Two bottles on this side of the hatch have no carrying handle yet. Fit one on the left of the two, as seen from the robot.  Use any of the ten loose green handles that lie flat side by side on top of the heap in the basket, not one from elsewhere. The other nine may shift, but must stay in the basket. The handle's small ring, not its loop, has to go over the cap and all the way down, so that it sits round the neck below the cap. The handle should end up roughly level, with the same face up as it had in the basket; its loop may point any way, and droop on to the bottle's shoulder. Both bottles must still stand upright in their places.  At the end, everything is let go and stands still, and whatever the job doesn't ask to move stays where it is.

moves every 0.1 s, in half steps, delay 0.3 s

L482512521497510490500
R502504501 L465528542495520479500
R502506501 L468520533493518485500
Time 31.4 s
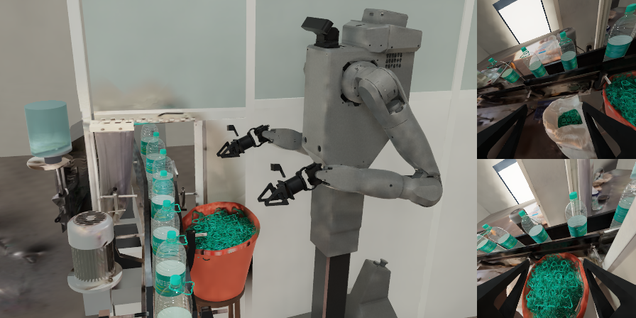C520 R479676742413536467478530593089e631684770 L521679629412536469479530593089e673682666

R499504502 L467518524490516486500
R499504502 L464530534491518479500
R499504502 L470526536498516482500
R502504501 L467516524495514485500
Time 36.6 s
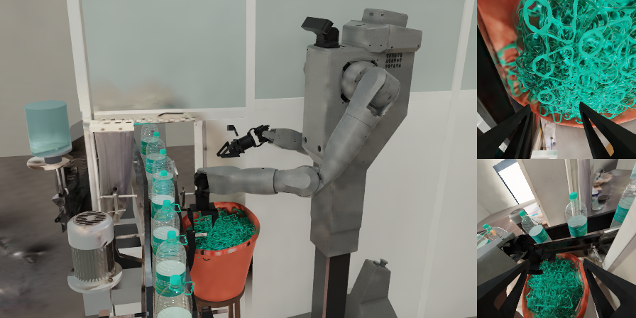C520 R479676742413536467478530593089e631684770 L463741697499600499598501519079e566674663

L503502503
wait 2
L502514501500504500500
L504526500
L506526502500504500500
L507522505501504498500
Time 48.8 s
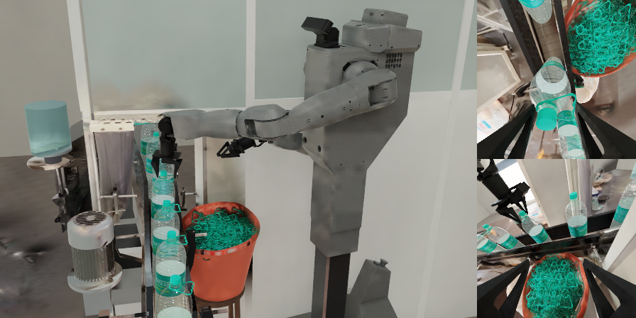C520 R479676742413536467478530593089e631684770 L430680687492600502599508494065e530615637

L500500500500498500515
L500498500500498500515
L500500500500500500511
hold
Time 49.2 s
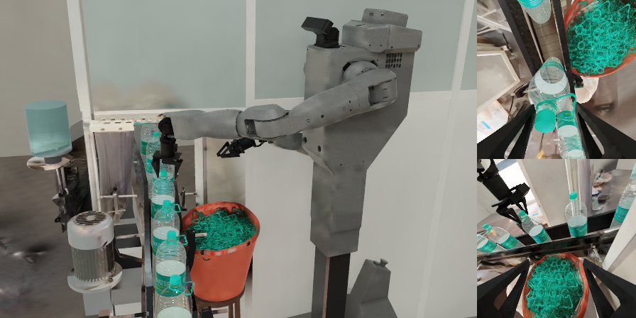C520 R479676742413536467478530593089e631684770 L430680687492600502599508494067e530615637

hold
hold
hold
L500482500
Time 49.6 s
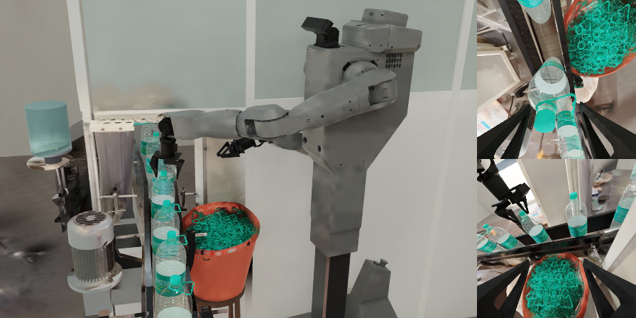C520 R479676742413536467478530593089e631684770 L430680687492600502599508494079e530615637

L503464499
L505436498
L505412491
L524396488
L542392486
L530432488
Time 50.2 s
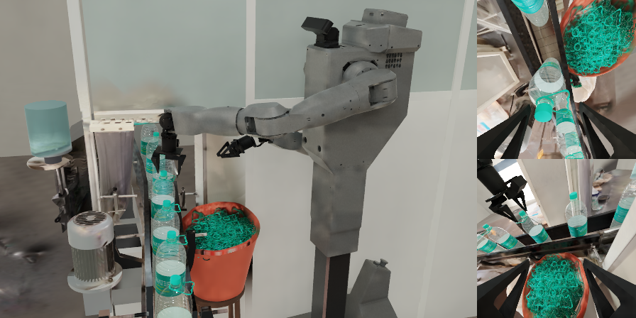C520 R479676742413536467478530593089e631684770 L432676688493600502600507493079e530613636

L506474489
L496500494
L502510501
hold
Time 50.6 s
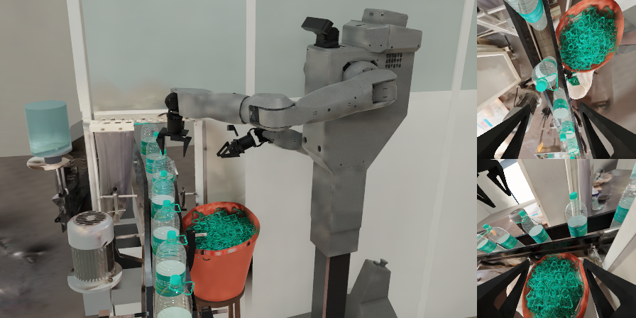C520 R479676742413536467478530593089e631684770 L437656686492600503599508494079e533603626

L499496502
L498496499
hold
hold
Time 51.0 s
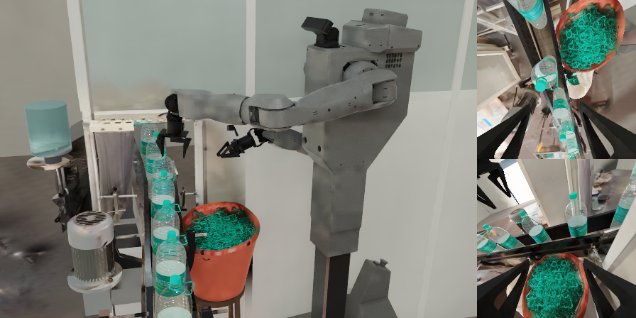C520 R479676742413536467478530593089e631684770 L438658686493600502600508494079e533604626

hold
hold
hold
hold
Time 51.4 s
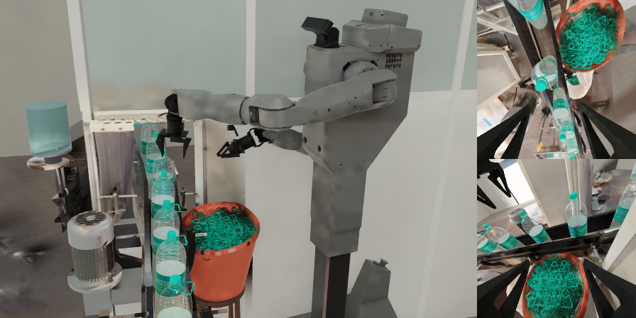C520 R479676742413536467478530593089e631684770 L438658686492600502600508494079e533604626

hold
hold
hold
hold
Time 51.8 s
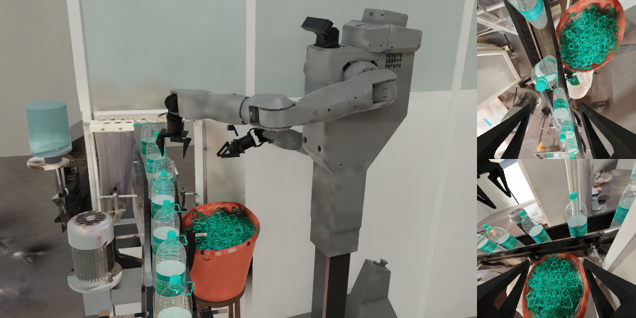C520 R479676742413536467478530593089e631684770 L438658686492600502600508494079e533604626

hold
hold
hold
hold
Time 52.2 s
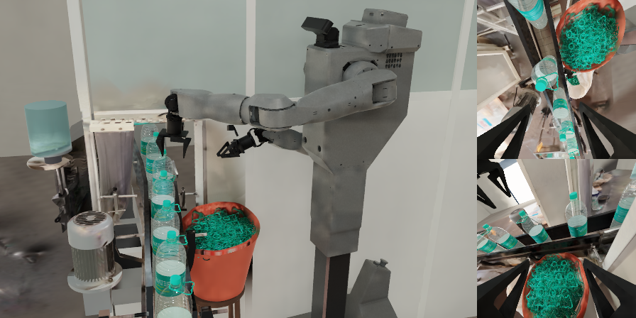C520 R479676742413536467478530593089e631684770 L437657686492600502600508494079e533604626

done
